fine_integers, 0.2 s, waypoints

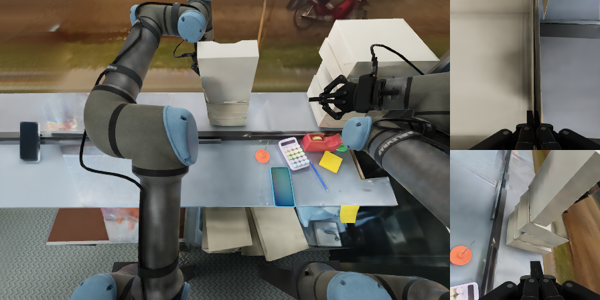R 524 -280 290, 46 71 -54, 76 0 65, 0. L 770 74 154, -14 -1 -99, -4 100 0, 3. Camera 89 -3 737, 49 1 -87, 0 -100 -1
52389,-28038,29022,-16066,-21729,-14813,20,76998,7367,15410,558,-30008,79,251

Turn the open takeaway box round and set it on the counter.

52322,-28093,28998,-16060,-21721,-14751,44,76964,7296,16044,699,-29948,-37,1
